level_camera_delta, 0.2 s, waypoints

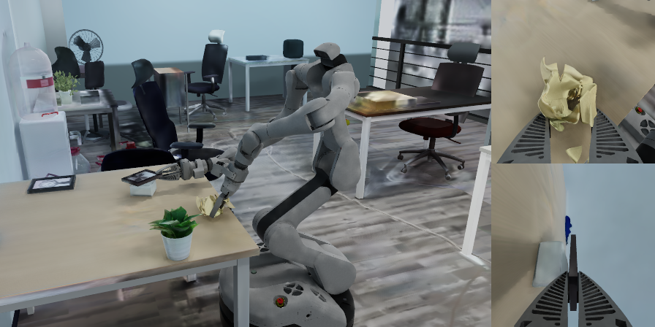R -413 767 1943, -88 0 -47, 0 -100 0, 15. L -121 820 1671, -41 90 15, 35 0 94, 80. Base. Camera 846, 0 34 94, 100 0 0

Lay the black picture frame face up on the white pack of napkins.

R500505500500500500485 L500500500500500500497 B500500500
